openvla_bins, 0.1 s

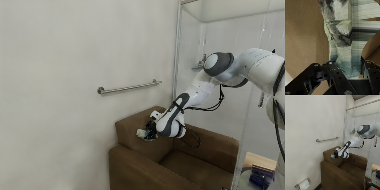R 21 287 997, -57 60 56, 21 77 -61, 40. Camera 456, 2 -97 -23

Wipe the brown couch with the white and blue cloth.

130 138 127 120 129 120 3
